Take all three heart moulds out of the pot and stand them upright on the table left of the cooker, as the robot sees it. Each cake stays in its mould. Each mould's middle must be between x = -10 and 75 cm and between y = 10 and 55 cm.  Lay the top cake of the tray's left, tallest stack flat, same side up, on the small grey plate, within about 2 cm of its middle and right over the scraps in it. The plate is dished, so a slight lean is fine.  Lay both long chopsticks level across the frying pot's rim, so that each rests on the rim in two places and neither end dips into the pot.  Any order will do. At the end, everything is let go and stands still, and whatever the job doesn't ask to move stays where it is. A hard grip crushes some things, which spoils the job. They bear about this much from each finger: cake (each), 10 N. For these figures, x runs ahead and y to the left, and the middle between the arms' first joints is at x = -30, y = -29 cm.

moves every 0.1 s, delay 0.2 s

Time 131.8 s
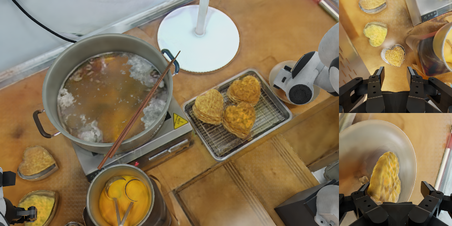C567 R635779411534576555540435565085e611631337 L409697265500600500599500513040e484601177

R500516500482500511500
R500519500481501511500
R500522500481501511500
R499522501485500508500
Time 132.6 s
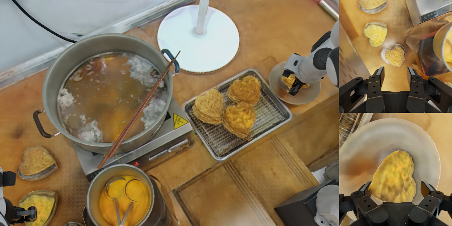C567 R635782409515595527550469581085e614639345 L409697265500600500599500513040e484601177

R492511492
R494508494
R495506492
R496505491
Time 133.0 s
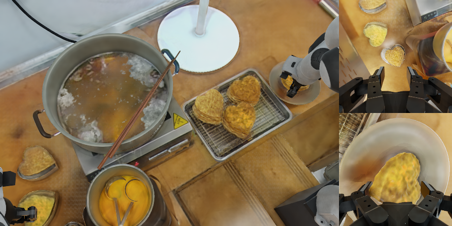C567 R633785408514596525549472583085e612642346 L409697265500600500599500513040e484601177

R496504491
R496500490501502498500
R495496490502502498500
R497496492502502498500
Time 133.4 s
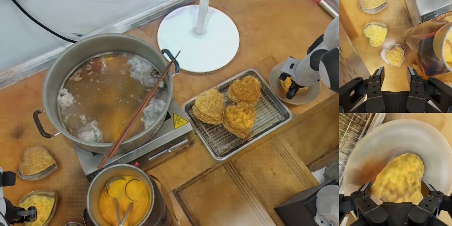C567 R632786406514596524548473583085e612642346 L409697265500600500599500513040e484601177

R499495495502503498500
R501496497503503498500
R502497498503503498500e497494495
R502497498503503498500
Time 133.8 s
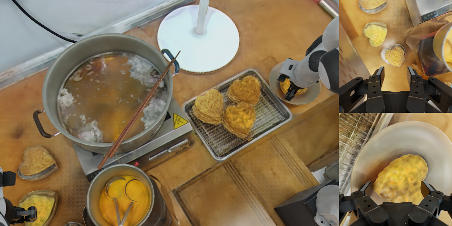C567 R630786404513596523548473584085e611642345 L409697265500600500599500513040e484601177

R503497498503503498500
R502498498502502498500
R502498498
hold
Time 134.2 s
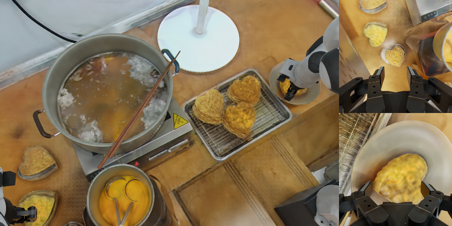C567 R630785404514596524550472582085e611641344 L409697265500600500599500513040e484601177

hold
hold
hold
R497490497502500499500
